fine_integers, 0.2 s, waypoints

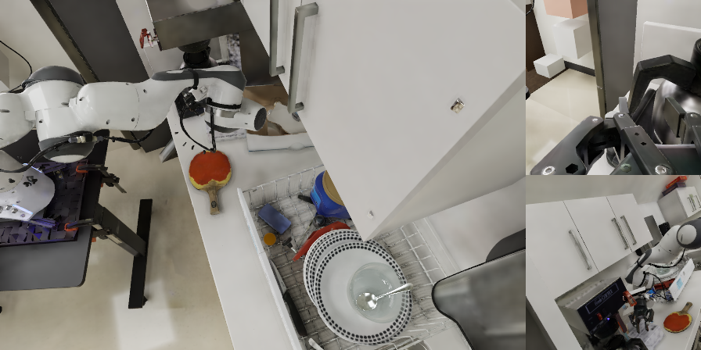R 540 304 160, -69 65 -31, 69 72 -2, 40. Camera 739 -510 1071, 3 45 -89, 100 -8 -1
53971,30398,15993,-7281,-17715,-5028,4045

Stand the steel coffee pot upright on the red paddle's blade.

54268,30322,14990,-7598,-17477,-4518,4106
